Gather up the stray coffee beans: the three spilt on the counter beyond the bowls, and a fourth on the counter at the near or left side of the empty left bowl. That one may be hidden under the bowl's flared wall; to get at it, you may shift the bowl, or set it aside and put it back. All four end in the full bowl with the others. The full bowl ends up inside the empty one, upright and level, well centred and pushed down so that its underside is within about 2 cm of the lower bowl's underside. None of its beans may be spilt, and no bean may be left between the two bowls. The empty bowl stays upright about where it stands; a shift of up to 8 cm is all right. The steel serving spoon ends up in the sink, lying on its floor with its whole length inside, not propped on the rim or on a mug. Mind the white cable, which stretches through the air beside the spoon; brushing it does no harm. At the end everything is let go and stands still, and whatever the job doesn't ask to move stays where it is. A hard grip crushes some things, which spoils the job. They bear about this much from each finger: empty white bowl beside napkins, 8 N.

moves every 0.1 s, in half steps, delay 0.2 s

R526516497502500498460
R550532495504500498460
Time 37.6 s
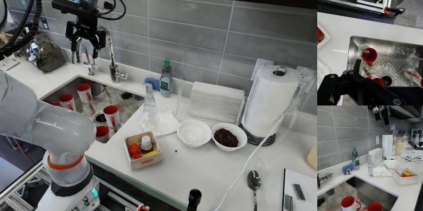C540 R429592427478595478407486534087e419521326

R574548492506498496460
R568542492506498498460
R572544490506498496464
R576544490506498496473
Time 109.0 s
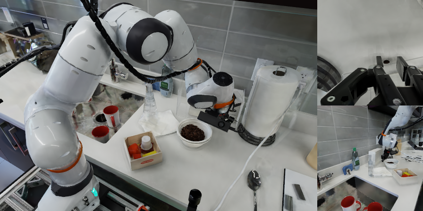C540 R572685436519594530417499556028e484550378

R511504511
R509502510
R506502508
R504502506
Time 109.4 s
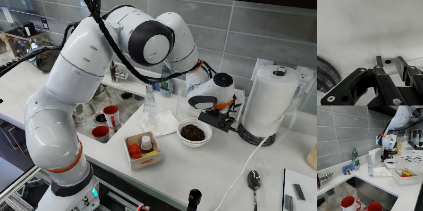C540 R573686437519593530417499556028e485552379

R504502506
hold
hold
hold
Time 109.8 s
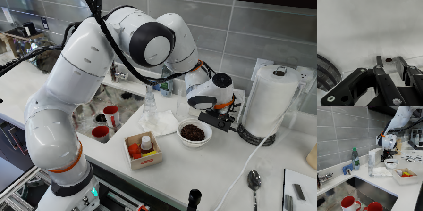C540 R574686437521593531417500556028e485552379

hold
hold
R498500500498500500471
R498500500498500500471
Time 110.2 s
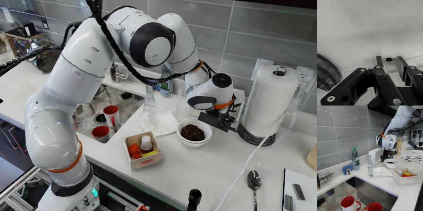C540 R574686438521593531417500556028e485552378

R498502498498500500474
R498502498498500502484
R496502500498500502491
R496502500498500502491
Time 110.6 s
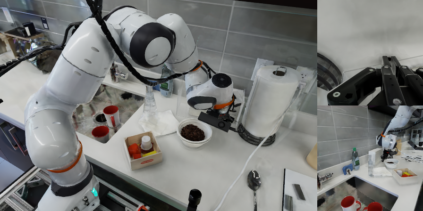C540 R574686438521593531418500557009e485552378

R496502500498500502491
hold
hold
hold
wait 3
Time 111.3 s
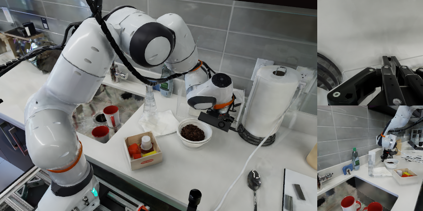C540 R574686438522593531417501556009e485552379

R498502498
hold
hold
hold
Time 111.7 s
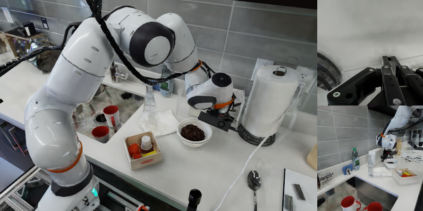C540 R574686438521593530417500556009e485552379

hold
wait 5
R481460479500500504491
R464418460498500508491
R447376443493498524491
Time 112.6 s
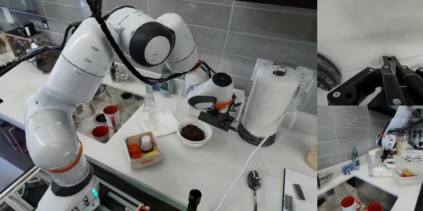C540 R574686438521593530418500557009e484552379

R436338433490496535491
R447356451493498526491
R455382442495498512491
R456422432494498502491
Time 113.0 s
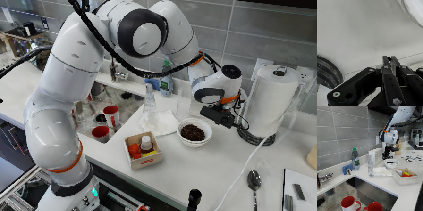C540 R569676431507596526417491555009e480545376

R456448420490496499491
R455462412490496493491
R455464412489496489491
R455464414491496484491
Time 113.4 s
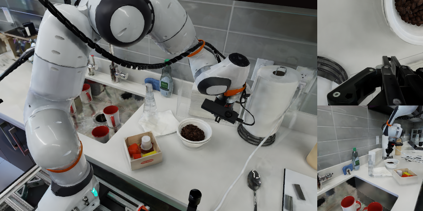C540 R564666421502598521417490555009e473537370

R437470439493496486491
R418476464494496492491
R411480487494496496491
R430478498498496496491
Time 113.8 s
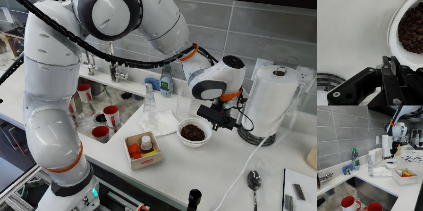C540 R558666408504599514416495554009e467532367

R446488503498498494491
R462494502500498494491
R470500502500498494491
R476500503500498494491
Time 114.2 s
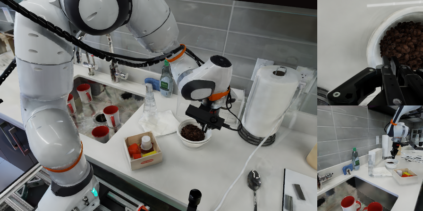C540 R547667407501599510415495553009e463529366

R482498505502498494491
R488494507502498494491
R492494508502500492491
R494494508502500492491
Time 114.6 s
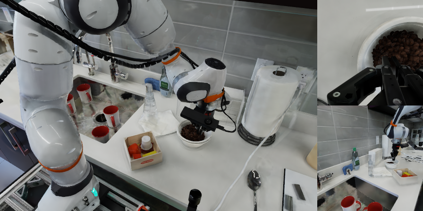C540 R542671407499600508415495552009e462529366

R492496508502498492491
R494496508502498494491
R500492508504498492491
R506490508504500492491
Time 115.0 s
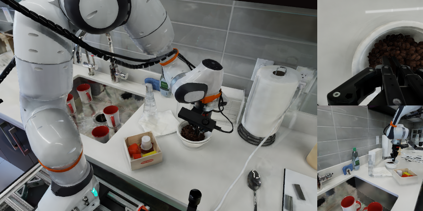C540 R540672407498600507415495552009e462529366

R508488508504500492491
R509488510504500492491
R509488510504500492491
R506488508504500494491
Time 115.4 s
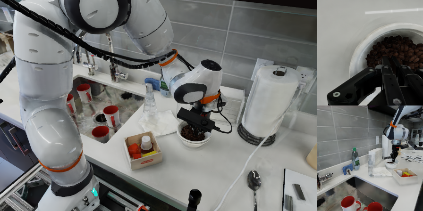C540 R540672407499600507415495552009e462529367

R502490504
R498490502
R496490502
R496492502
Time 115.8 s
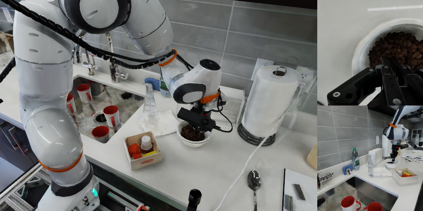C540 R541672407502600507415497552009e462529367

R496494502
R496496502
hold
hold
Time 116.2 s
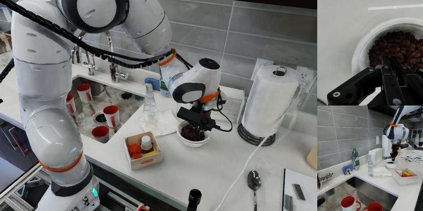C540 R541671408502600508414498552009e461528366

hold
hold
hold
R502502498500500500517
R502502498500500500517
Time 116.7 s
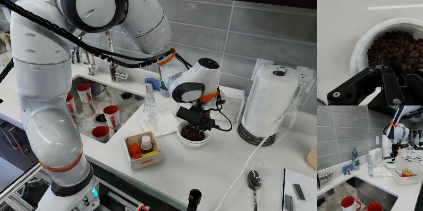C540 R540670408502600508414497552009e461528366

R500502500500500500517
R500502500500500500508
hold
hold
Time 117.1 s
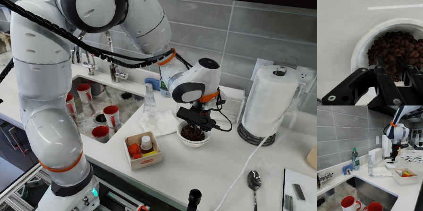C540 R541670408502600508414497552026e461528366

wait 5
R516474471498496500500
R531448442498492500500
R540448416496488500500
R541454400496486502500
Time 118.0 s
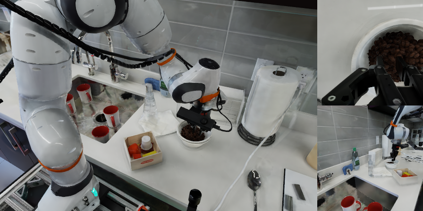C540 R542670406502600508414498552026e460528364

R537468396494486502500
R522482427496488502500
R520490429494488502500
R522492427494486502500
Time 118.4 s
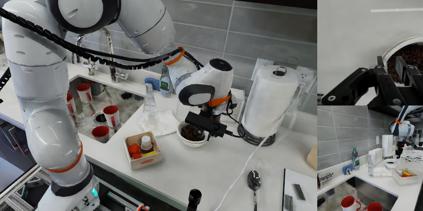C540 R547665392502600508413498549026e459526360

R525492413494486502500
R522492429494488502500
R524490425494488502500
R528490422494486502500
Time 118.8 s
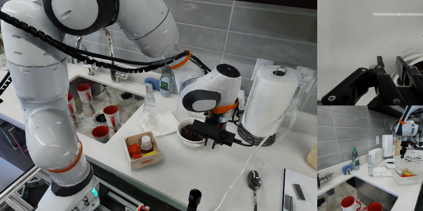C540 R550665381502600506411499546026e460526357

R531490412494486502500
R526492429496488502500
R528494424496488502500
R530496422494486502500
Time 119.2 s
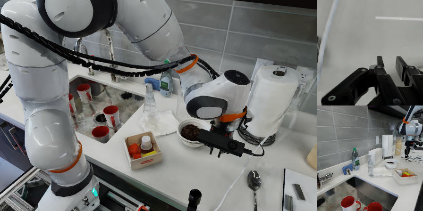C540 R553664371502600506410499543026e461526355

R535496412494486504500
R530498430494488504500
R536502426494488504500
R542504424494486504500
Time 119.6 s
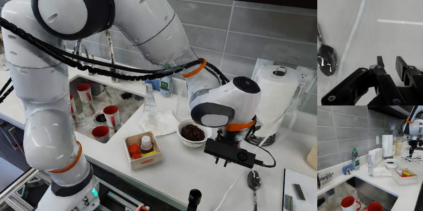C540 R556663361502600505408500540026e462526353

R548506415492486504500
R564508416492486504500
R578512424492486504500
R585514433494486504500
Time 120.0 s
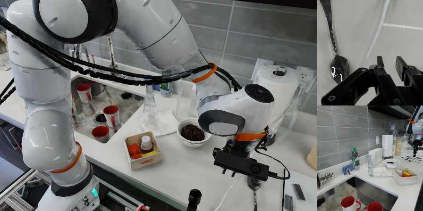C540 R561663349502600504407500536026e466528351

R570514454494488504500
R564516463496488504500
R557514473496490504500
R555512475498490504500
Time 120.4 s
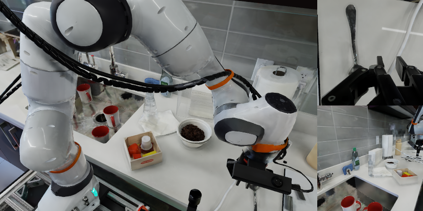C540 R570664341501600501405501532026e472532351

R549510477498492504500
R545508480498492502500
R539508484498494502500
R533508486500494502500
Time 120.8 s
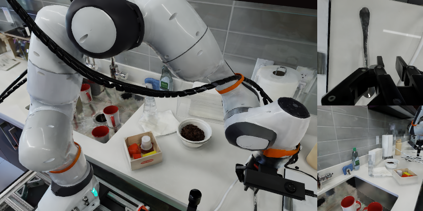C540 R576665338501600500405501530026e477535351

R529506488500494504500
R529506488500494504500
R529506488500494504500
R526504493500494504500
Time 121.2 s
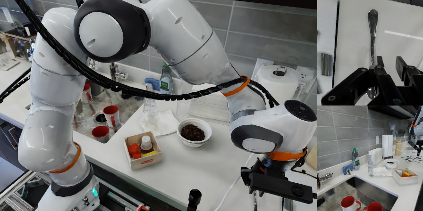C540 R578666337501600500404501529026e479536351

R520504495500494502500
R516504499
R512504499
R512502499
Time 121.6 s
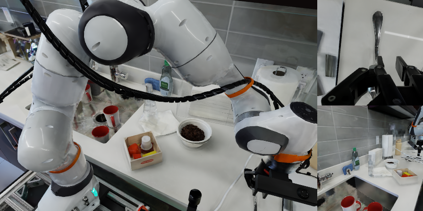C540 R580666335501600500404501528026e480538351

R512502499
R510502499
R508502500
R504502498
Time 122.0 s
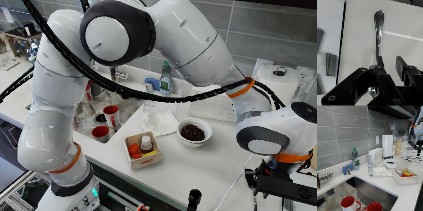C540 R581666336501600500404501527026e481538351

hold
hold
hold
hold
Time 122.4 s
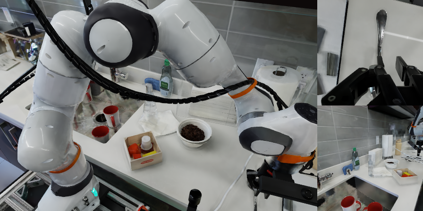C540 R582666335500600500403500526026e482539351

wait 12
R507524512500504500500
R515550523500508500500
R522570529500510502500
R523564525498510500500
R529566516496508498500
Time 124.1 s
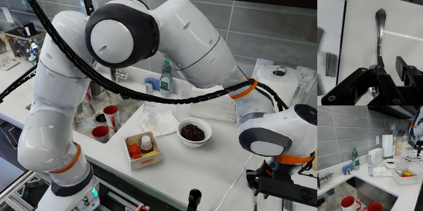C540 R582668336499600501404499527026e483540352

R528562508496506496500
R526558507498504496500
R524554505
R522544505
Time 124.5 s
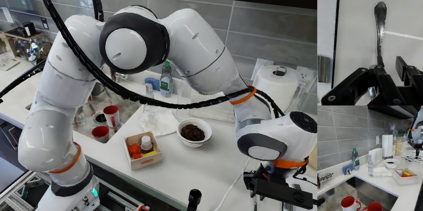C540 R582676339498600500404498529026e487544353

R522538505
R520534503
R520530503
R520530503
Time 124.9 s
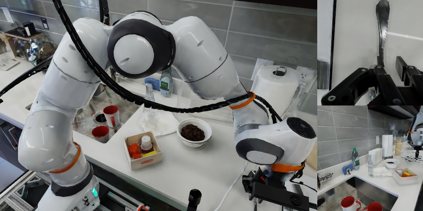C540 R583681339498600500405498530026e489547354

R520530503
R520530503
R518532501
R518526501
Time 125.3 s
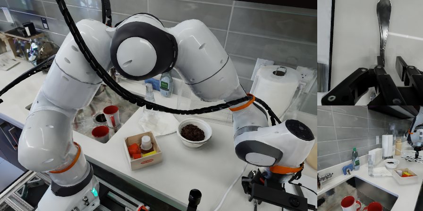C540 R583683339498600500405498530026e490548354

R518522501
R520518503
R520516503
R518516503
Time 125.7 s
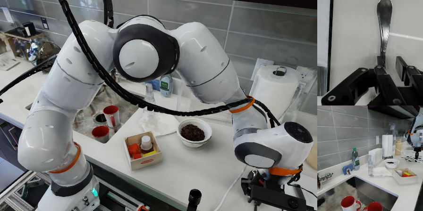C540 R583685339498600500405498530026e491549354

R514514501
R510512501
R506506502
hold
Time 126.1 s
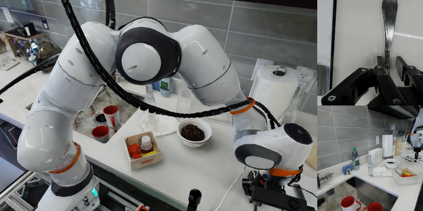C540 R585686339499600500405499530026e492550354

hold
hold
hold
hold
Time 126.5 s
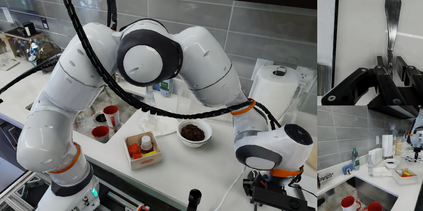C540 R585687339500600500405500531026e492551354

R498500500500500500474
R498500500500500500474
R496500500500500500477
R496500500500500500486
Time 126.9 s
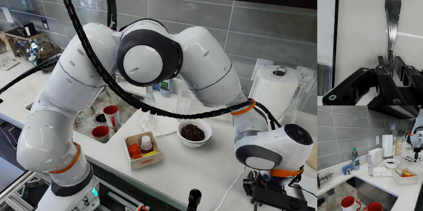C540 R586687339500600500405500531013e492551354

R496500500500500502492
R496500500500500502492
R496500500500500502492
R496500500
